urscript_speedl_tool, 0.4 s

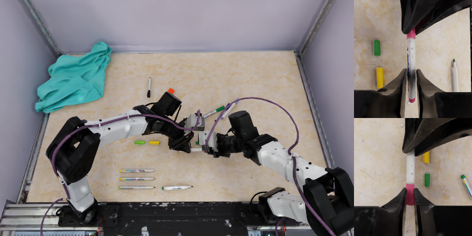R 81 889 369, -79 59 15, -1 -25 97, 11. L 16 888 376, 74 65 -18, -3 -23 -97, 12. Camera 969, -3 87 49, 100 3 0

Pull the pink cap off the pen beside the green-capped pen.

speedl(in_tool([-0.025, 0.031, -0.035, 0.02, 0.00, 0.03]), a=5) # right
rq_move(255) # right
speedl(in_tool([-0.034, 0.021, -0.040, 0.04, 0.00, 0.01]), a=5) # left
rq_move(255) # left
